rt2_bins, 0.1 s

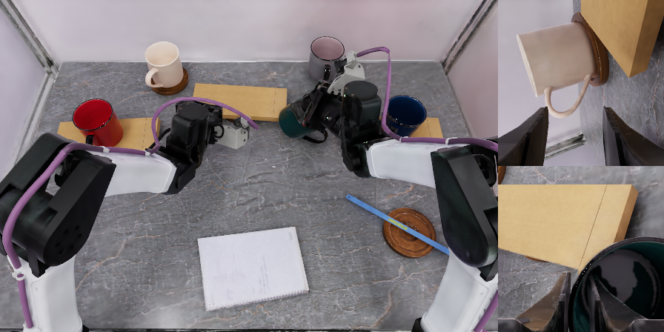R 505 -113 105, 86 43 -29, 24 -82 -51, 11. L 513 136 88, 93 -8 -37, -36 5 -93, 34. Camera 1 -5 718, 49 0 -87, 0 -100 -1

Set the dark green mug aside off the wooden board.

0 122 128 127 111 135 129 255 128 128 128 128 128 128 151
